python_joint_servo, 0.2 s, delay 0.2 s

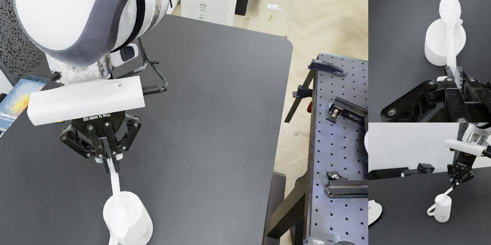R joints 17 27 -1 -107 31 124 57, 557 251 175, -21 37 -90, 87 49 0, 11. Camera 370 436 620, 16 -56 -81, -96 -28 0
arm.servo_j([0.299, 0.474, -0.019, -1.872, 0.533, 2.167, 0.990])
arm.gripper.move(0.011)

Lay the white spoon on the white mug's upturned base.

arm.servo_j([0.295, 0.498, -0.009, -1.893, 0.548, 2.208, 0.963])
arm.gripper.move(0.000)
